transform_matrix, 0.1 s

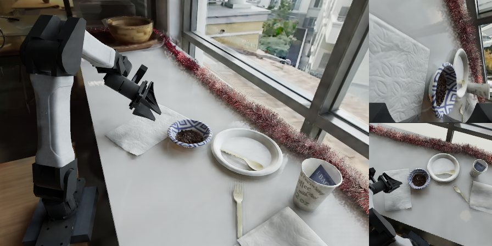R 244 282 67, 82 -15 -55, 48 -33 81, 39. Camera 230 -385 507, 14 80 -58, 99 -15 4
matrix: 0.297 0.481 0.825 0.244 0.934 -0.328 -0.146 0.282 0.200 0.813 -0.546 0.067; gripper: 0.039

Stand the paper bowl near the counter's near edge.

matrix: 0.297 0.484 0.823 0.263 0.934 -0.326 -0.145 0.277 0.199 0.812 -0.549 0.054; gripper: 0.040
